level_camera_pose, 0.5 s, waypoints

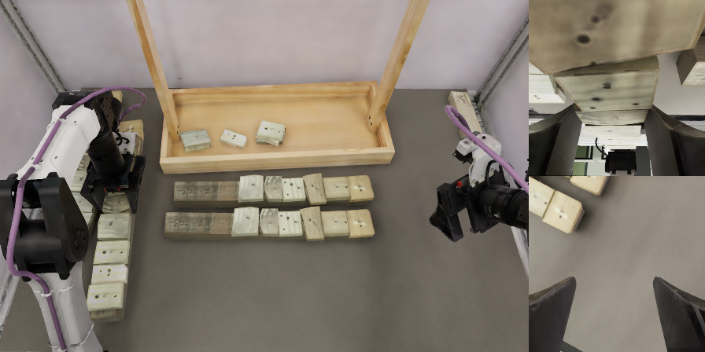R 342 677 328, -35 72 60, 87 0 50, 80. L -319 783 386, 0 99 -17, 100 0 0, 62. Camera 875, -1 86 51, 100 1 0
R585669332465572560587500550080 L420696346500599483600500500062

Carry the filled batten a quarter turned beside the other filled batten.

L419692347499599484600500494021
